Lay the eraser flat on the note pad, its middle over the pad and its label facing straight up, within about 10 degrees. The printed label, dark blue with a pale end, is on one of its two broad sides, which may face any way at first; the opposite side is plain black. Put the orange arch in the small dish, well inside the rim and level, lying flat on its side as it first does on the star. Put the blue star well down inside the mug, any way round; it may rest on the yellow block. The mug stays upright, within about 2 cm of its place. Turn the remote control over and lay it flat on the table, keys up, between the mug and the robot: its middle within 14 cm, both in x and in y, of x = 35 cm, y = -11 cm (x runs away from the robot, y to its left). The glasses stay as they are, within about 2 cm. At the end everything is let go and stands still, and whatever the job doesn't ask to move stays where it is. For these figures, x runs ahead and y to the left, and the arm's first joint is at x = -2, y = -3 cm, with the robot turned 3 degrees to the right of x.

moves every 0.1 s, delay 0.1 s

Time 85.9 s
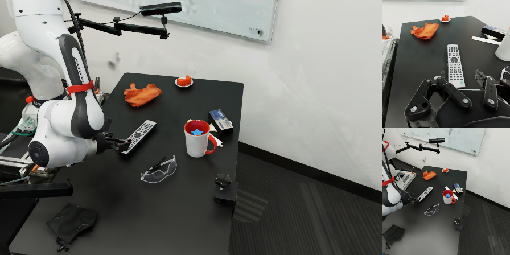C539 R441687467540550577589500454073e395551477

hold
hold
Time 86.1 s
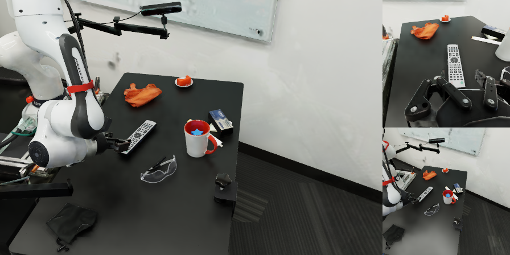C539 R441687467540550577589500454073e395551477

done
